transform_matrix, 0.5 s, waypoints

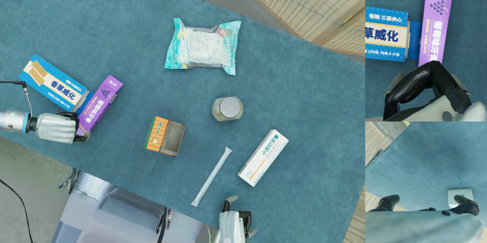R 264 -348 65, 37 -48 -79, 61 77 -18, 97, tips -12 74 130, -25 161 133, -25 77 86, -40 78 73, -56 70 69. L 314 248 77, 13 -7 -99, -8 -99 6, 83, tips 11 75 130, 26 146 142, 32 71 99, 44 75 81, 57 70 67. Camera 407 -81 1086, 5 2 -100, 39 -92 0
right matrix: -0.695 0.615 0.373 0.264 0.421 0.769 -0.481 -0.348 -0.583 -0.177 -0.793 0.065; gripper: 0.097; thumb: -0.012 0.074 0.130; index: -0.025 0.161 0.133; middle: -0.025 0.077 0.086; ring: -0.040 0.078 0.073; little: -0.056 0.070 0.069
left matrix: 0.988 -0.081 0.135 0.314 -0.072 -0.995 -0.070 0.248 0.140 0.059 -0.988 0.077; gripper: 0.083; thumb: 0.011 0.075 0.130; index: 0.026 0.146 0.142; middle: 0.032 0.071 0.099; ring: 0.044 0.075 0.081; little: 0.057 0.070 0.067

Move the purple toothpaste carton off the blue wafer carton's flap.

right matrix: -0.694 0.615 0.373 0.264 0.422 0.768 -0.482 -0.348 -0.583 -0.177 -0.793 0.065; gripper: 0.102
left matrix: 0.973 -0.190 0.133 0.313 -0.189 -0.982 -0.026 0.237 0.136 0.000 -0.991 0.062; gripper: 0.081
